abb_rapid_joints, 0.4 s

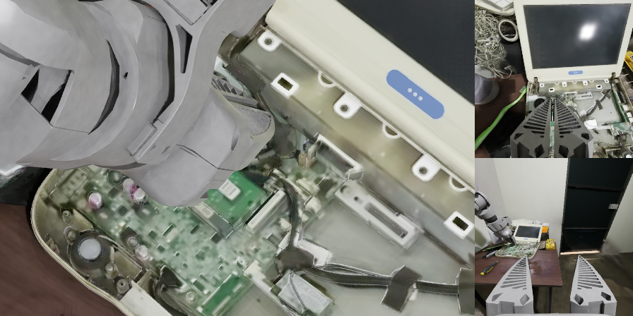R joints -143 4 9 -168 4 -24 7, 361 -263 213, 94 0 -34, 1 -100 3, 119. L joints -33 -25 -167 -52 159 26 -2, 716 60 39, 45 -7 -89, -15 -99 0, 5. Camera 447 -143 804, 30 23 -93, 60 -80 -1
T_ROB_R: MoveAbsJ [-143.3,3.6,9.3,-167.5,3.9,-23.7,6.5], vmax, fine, tool0;
T_ROB_R: g_MoveTo 118.6;
T_ROB_L: MoveAbsJ [-32.9,-24.6,-166.9,-51.8,159.1,25.9,-1.7], vmax, fine, tool0;
T_ROB_L: g_MoveTo 4.7;

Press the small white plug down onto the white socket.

T_ROB_L: MoveAbsJ [-31.7,-23.8,-166.5,-48.5,159.4,28.0,-1.1], vmax, fine, tool0;
T_ROB_L: g_MoveTo 5.0;
